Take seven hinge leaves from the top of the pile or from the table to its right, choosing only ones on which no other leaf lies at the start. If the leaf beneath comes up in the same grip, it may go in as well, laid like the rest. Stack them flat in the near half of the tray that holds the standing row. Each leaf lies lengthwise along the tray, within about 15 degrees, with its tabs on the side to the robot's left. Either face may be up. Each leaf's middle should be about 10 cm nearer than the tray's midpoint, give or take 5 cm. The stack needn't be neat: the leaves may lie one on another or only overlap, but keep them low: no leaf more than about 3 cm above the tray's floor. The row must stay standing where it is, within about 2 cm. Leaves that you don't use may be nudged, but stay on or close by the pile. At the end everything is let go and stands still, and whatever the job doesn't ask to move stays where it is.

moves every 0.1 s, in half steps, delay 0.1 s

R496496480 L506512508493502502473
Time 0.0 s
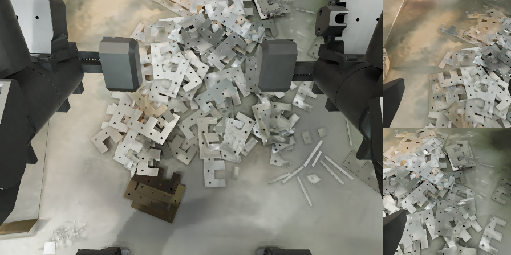C575 R547586307501565576600498501086 L464583306504561579600498497086

R493494461501498501500 L514524518487506502474
R489492417503494503500 L530554535472512504489
R485494383504492501500 L542578549461516505510
R481508361504490501500 L555604550449520508500
R481520355506488503500 L560614547447522508500
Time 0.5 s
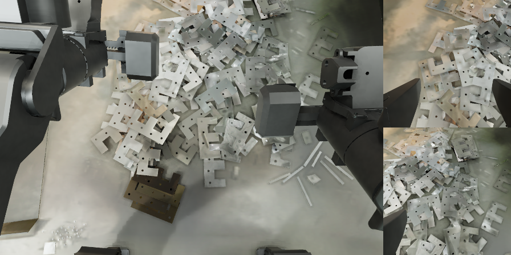C575 R544584285496563578600499505086 L472598315508580559599499487059

R485540356504488504500 L564622537445522510500
R487552360504488504500 L564624528448522509500
R487566375506488503500 L556618513454522509500
R489574387506488503500 L548610506457520509500
R492562422503492503500 L531578501471512506500
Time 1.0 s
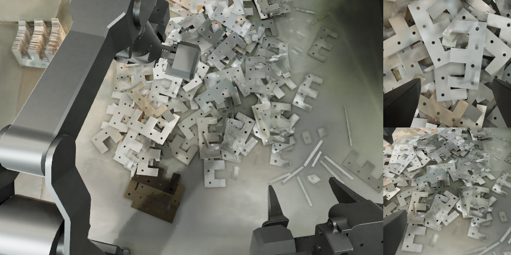C575 R540597251486557581599501517086 L487628321508598518595498469059

R498544452501494501500 L520550499483506504500
R500520479 L508522500494502503500
R498508493 L504506501
hold
hold
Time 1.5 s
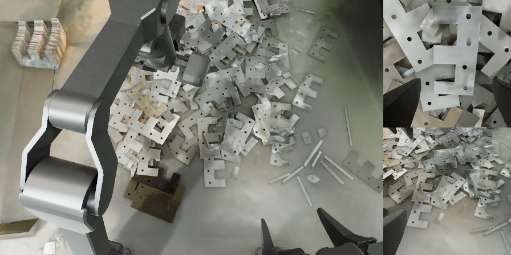C575 R540603245484557581598502518086 L490635320507599510594497466059

hold
hold
L495512487500502497500
L490524475498502496500
L490542472497502494500
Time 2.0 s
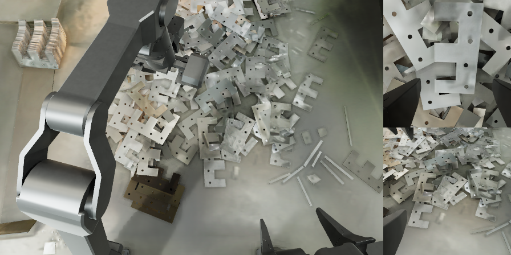C575 R540603245484556581598502518086 L488637318508599510594496466059

L495548476497504494500
L498546485
L501538493
L501524499
L501520499
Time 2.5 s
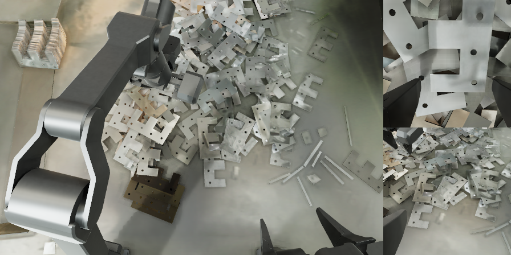C575 R540603245484556581598502518086 L488647315510599508593493464059

L500510500499500499490
L500504500499498499490
L500500500499500499485
L501500499500500500490
L500502500500500500491
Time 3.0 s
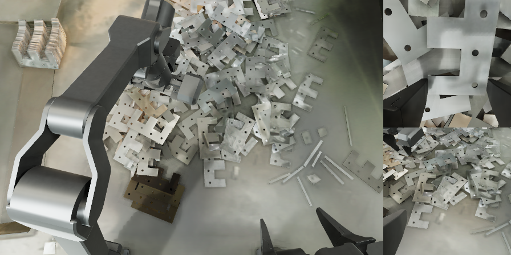C575 R540603245484556581598502518086 L488647315511599508593493465045

L501502499500500500493
L500494497500500500493
L499488499500500500493
L499468499
L496450499
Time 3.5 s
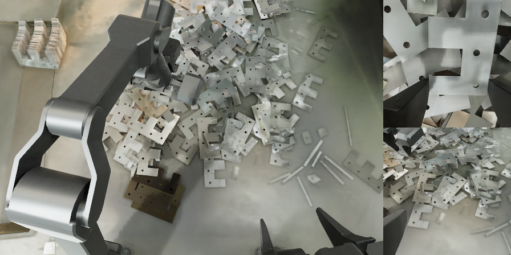C575 R540603245484556581598502518086 L488645315511599508593492465045

L497452500
L500460500
L500480500
L500492500
hold
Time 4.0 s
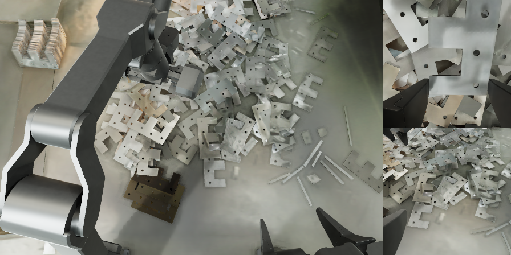C575 R540603245484556581598502518086 L487637314511599508593492465045

hold
L483492501500498500490
L466484502500496500490
L423482498500492503504
L392484494499488504500
L367492479497486506500
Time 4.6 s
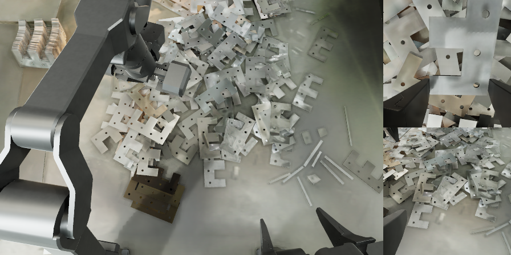C575 R540603245484556581598502518086 L474635314510599508595493470044

L360496469496484504500
L362502455496484504500
L365502449496484504500
L373508435494484503500
L375510429494482503500
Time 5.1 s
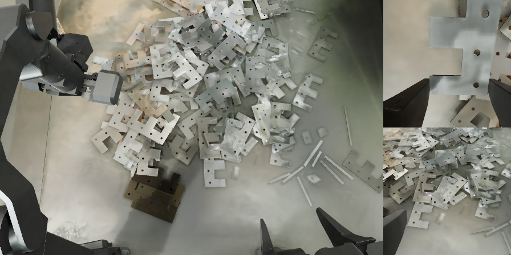C575 R540603245484556581598502518086 L440634304505600506599496484044

L384516416494482503500
L391518411494484503500
L404526401494484500500
L410530394494482500500
L430538398496484499500
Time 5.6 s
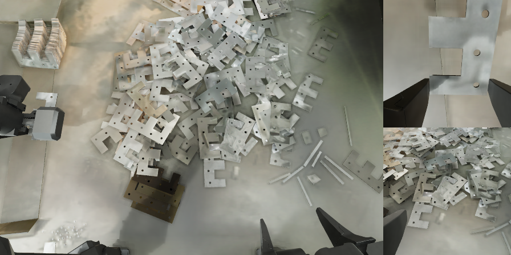C575 R540603245484556581598502518086 L414640281504600502600496500044

L446540410496486499500
L467544432496490499500
L479544449497494500500
L492536471
L497528486
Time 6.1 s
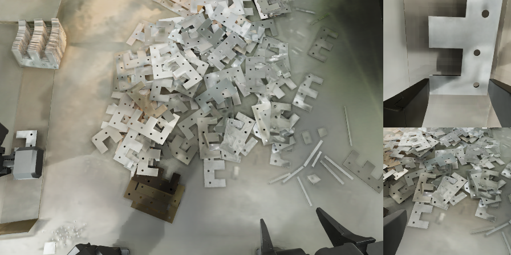C575 R540603245484556581598502518086 L406650265504600500600496507044

L501514496500498500516
L501504499500498500516
L500500500500500500510
hold
hold
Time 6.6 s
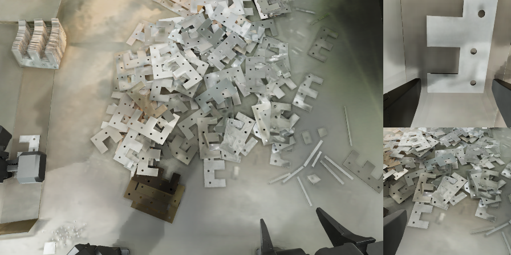C575 R540603245484556581598502518086 L406652264504600500600496507059

hold
L502484504500504500500
L500466508500506500500
L520446534501530499500
L541436553501552499500
L567442569501574499500
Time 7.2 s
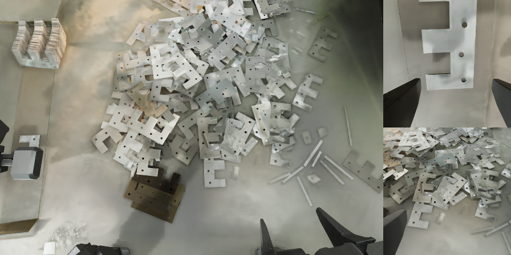C575 R540603245484556581598502518086 L410642270505600500599495489059

L580452573501584499500
L592464568503588497500
L598470562501588496500
L602480555500588497500
L605482548501590499500
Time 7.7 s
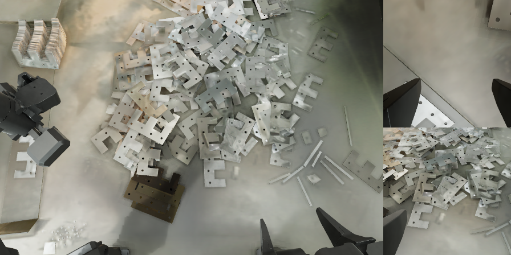C575 R540603245484556581598502518086 L432633286507600497565493424059

L611488539503590497500
L613490533501590496500
L616496522501588496500
L617498515501588496500
L611504504501582496500
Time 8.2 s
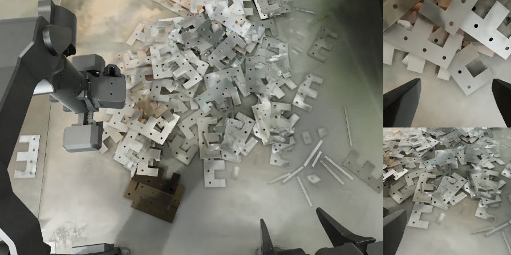C575 R540603245484556581598502518086 L461631293507600493492494400059

L602508498501576496500
L569512495500552497500
L545516495499534499500
L517510496500514500500
L504504498
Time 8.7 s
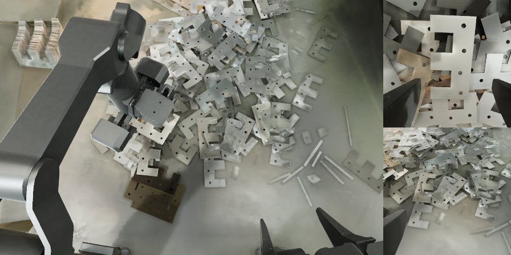C575 R540603245484556581598502518086 L477634292506599491453495412059

hold
hold
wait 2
L503514500
L503530500501502501500
L503542500
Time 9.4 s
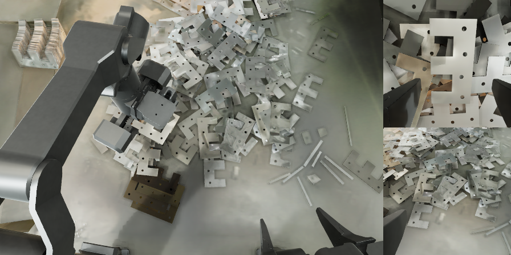C575 R540603245484556581598502518086 L477636292506599492452495412059

L504546498501500501500
L503540497
L501532499
L501522499
L501514499
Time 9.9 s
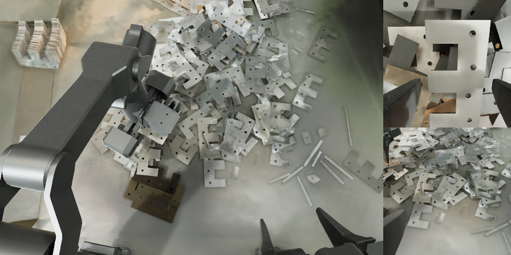C575 R540603245484556581598502518086 L478645292505600492452496412059

L500506500500500500491
L500502500500500500491
L500500500500500500485
L500500500500500500489
L500500500500500500492
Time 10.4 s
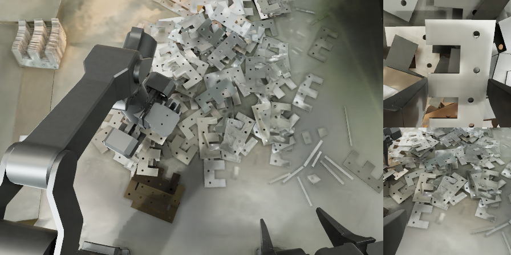C575 R540603245484556581598502518086 L478646292505600492452496412045

L500500500500500500494
L499492501500500500494
L500486500500500500494
L499468501500500500504
L499452501
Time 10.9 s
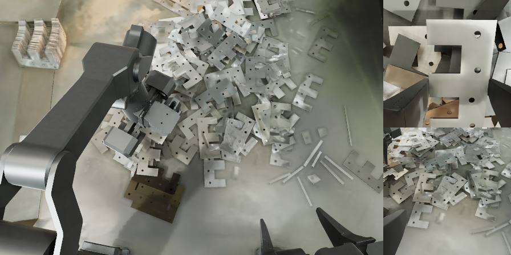C575 R540603245484556581598502518086 L478643292505600493452496412045

L499452501
L499462501
L499480501
L499492501
hold
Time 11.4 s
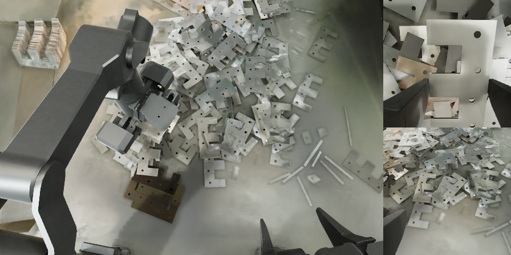C575 R540603245484556581598502518086 L478636292505600492452496412045

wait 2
L486494503501488501500
L469488507501476501500
L433486512500446503500
L407490513500424503500
L386498507499410504500
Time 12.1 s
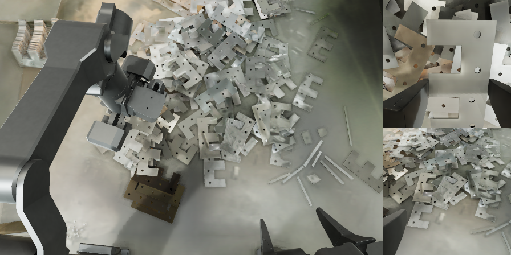C575 R540603245484556581598502518086 L466634294506600494483495402045

L381502500497408503500
L381506491497406503500
L382508484500404503500
L381514473500406503500
L384518464499406501500
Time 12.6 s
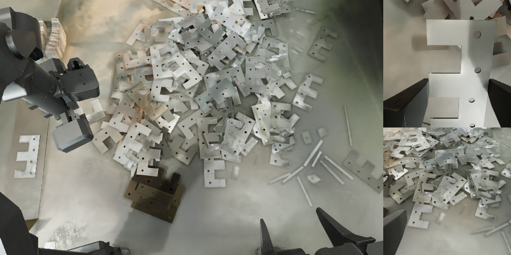C575 R540603245484556581598502518086 L436635292506600498560495420045

L388524454499406501500
L393528448497408503500
L407536445499416501500
L417540446499424501500
L441546454499442501500
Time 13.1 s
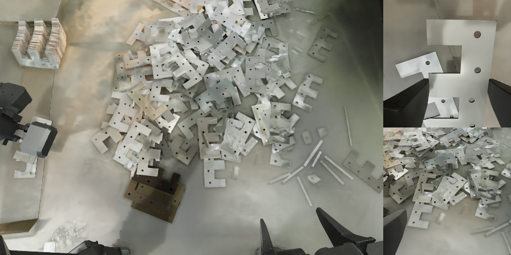C575 R540603245484556581598502518086 L410643280504600500599496484045

L460548464499456501500
L482542478500476500500
L492532488500490500500
L500516497500498500516
L501506499500500500516
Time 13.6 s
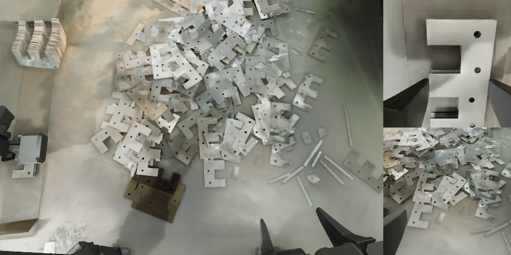C575 R540603245484556581598502518086 L405651275503600500600497504049

L501502499500500500510
hold
hold
hold
L505482507
L506466514
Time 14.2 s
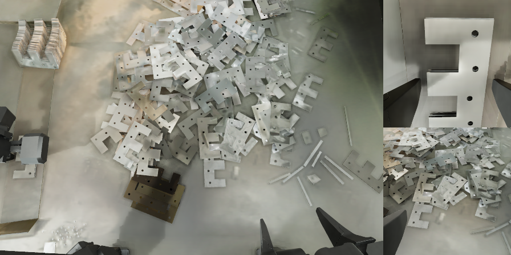C575 R540603245484556581598502518086 L405651275503600500600497504059

L534448542
L564442564
L596446579
L614458580500498500500
L629470572
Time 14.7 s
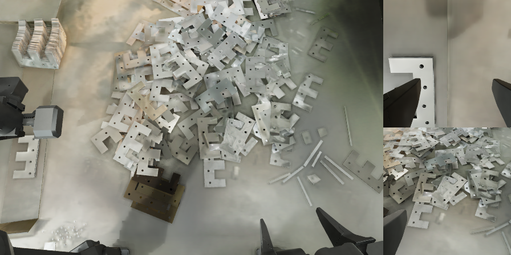C575 R540603245484556581598502518086 L423638290503600500600497504059

L634476563500498500500
L641484547
L645486537500498503500
L648492522
L651494513
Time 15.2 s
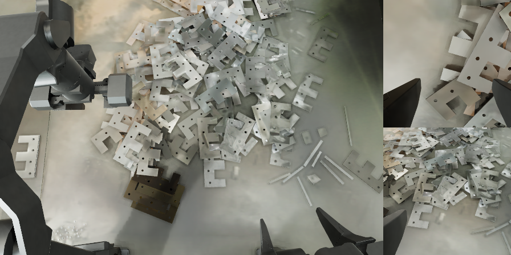C575 R540603245484556581598502518086 L459634301501600499600499505059

L650498496501498499500
L648500486
L646506471
L645508460500498500500
L632514450
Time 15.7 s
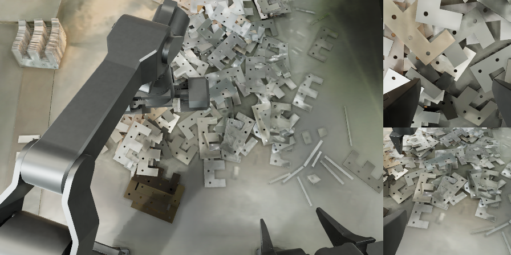C575 R540603245484556581598502518086 L495635296501600500600499506059

L617518447
L576522461501498499500
L547524472
L516516488
L506504497
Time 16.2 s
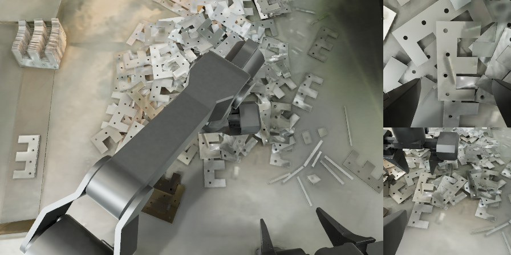C575 R540603245484556581598502518086 L513639287501600500600499506059

hold
hold
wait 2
L501516499
L504532496501498501500
L503546494
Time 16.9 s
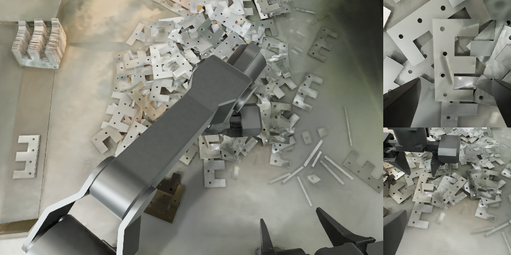C575 R540603245484556581598502518086 L513642287501600501600499507059

L501550499
L500544500
L500536500
L500524500
L500516500
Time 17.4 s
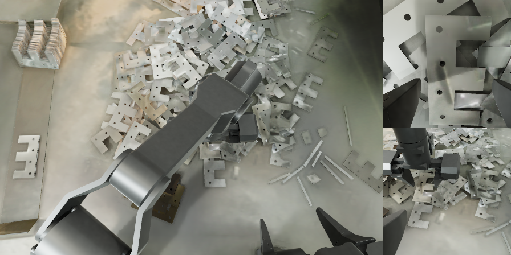C575 R540603245484556581598502518086 L514652286500600501600500508059

L500508500501502499490
L499504499501502499490
L500500497500500500487
L500500500499500501490
L501500499500500500491
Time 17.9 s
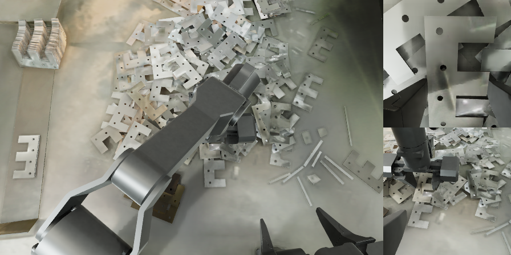C575 R540603245484556581598502518086 L513653286500600501600500507045

L501500499500500500493
L500492500500500500494
L501486499500500500494
L500468500500500500504
L499452499
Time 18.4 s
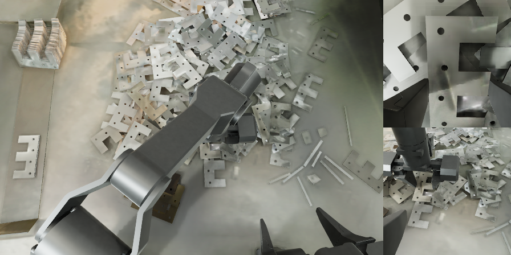C575 R540603245484556581598502518086 L514650286501600502600499507045

L500452500
L500460500
L501478501
L500492500
hold
